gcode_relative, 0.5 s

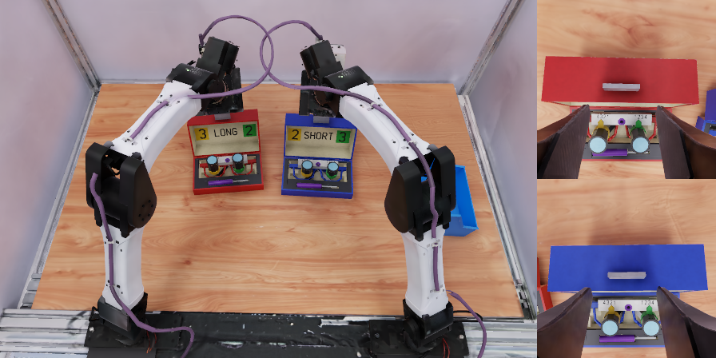R 491 -109 177, 66 -4 -75, -6 -100 -1, 61. L 494 139 180, 66 6 -75, 11 -99 2, 60. Camera -184 -10 942, 53 3 -85, 3 -100 -2

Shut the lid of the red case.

T1 G91 G1 X13.8 Y-2.8 Z-16.2 A-0.2 B0.0 C-0.6 S56.4
T2 G91 G1 X13.7 Y-0.5 Z-18.4 A0.4 B0.1 C-0.3 S60.2
